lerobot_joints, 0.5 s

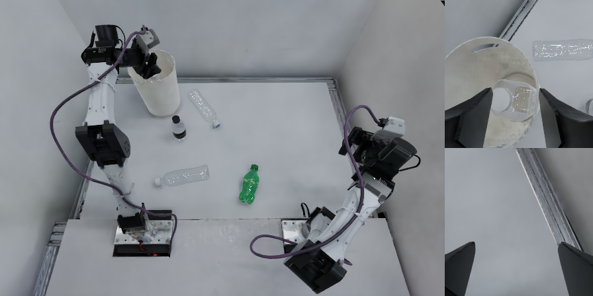R joints -43 40 44 -29 -24 -7, 232 -429 264, 88 -26 -39, -30 -95 -5, 88. L joints 7 121 133 -53 44 48, 539 265 320, 61 -63 -48, -78 -58 -24, 52. Camera -160 18 956, 48 0 -88, 0 -100 0
{"right_j1.pos": -43.1, "right_j2.pos": 40.3, "right_j3.pos": 43.7, "right_j4.pos": -28.7, "right_j5.pos": -24.4, "right_j6.pos": -7.1, "right_grip.pos": 100, "left_j1.pos": 6.5, "left_j2.pos": 120.8, "left_j3.pos": 133.1, "left_j4.pos": -53.5, "left_j5.pos": 43.9, "left_j6.pos": 47.8, "left_grip.pos": 59}

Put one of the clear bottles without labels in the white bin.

{"right_j1.pos": -43.1, "right_j2.pos": 40.3, "right_j3.pos": 43.7, "right_j4.pos": -28.7, "right_j5.pos": -24.4, "right_j6.pos": -7.1, "right_grip.pos": 100, "left_j1.pos": -7.3, "left_j2.pos": 117.5, "left_j3.pos": 130.5, "left_j4.pos": -62.8, "left_j5.pos": 22.5, "left_j6.pos": 64.6, "left_grip.pos": 58}
